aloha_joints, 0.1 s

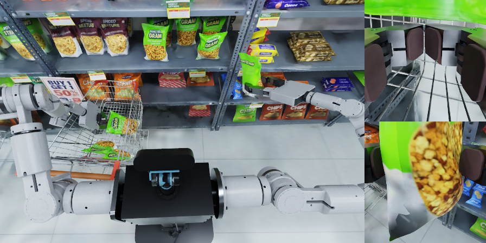R joints 43 -1 142 100 -54 42 -34, 570 -454 108, 72 50 -48, 50 -85 -14, 70. L joints 152 -79 -70 -91 -64 -27 -11, 588 465 -318, 28 -12 -95, -95 7 -29, 16. Camera -146 -30 928, 51 -3 -86, -4 -100 1
[2.657, -1.380, -1.220, -1.596, -1.125, -0.468, -0.186, 0.15, 0.752, -0.022, 2.477, 1.737, -0.949, 0.736, -0.596, 0.69]

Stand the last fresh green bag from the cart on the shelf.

[2.606, -1.440, -1.159, -1.584, -1.055, -0.568, -0.299, 0.16, 0.753, -0.024, 2.476, 1.742, -0.947, 0.733, -0.597, 0.55]
